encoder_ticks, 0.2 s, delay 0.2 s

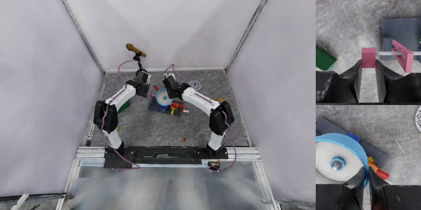R joints 40 103 87 -38 22 16, 371 -57 168, 65 8 -75, 25 -96 12, 8. L joints -24 102 82 -39 -8 -4, 396 149 136, 52 -8 -85, -29 -95 -8, 22. Camera -173 0 971, 50 5 -87, 1 -100 -5
2503,3221,3038,1616,2296,2233,8,1774,3211,2985,1609,1956,2004,22

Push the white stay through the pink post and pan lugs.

2503,3221,3038,1616,2296,2233,0,1758,3214,2989,1607,1971,1989,0
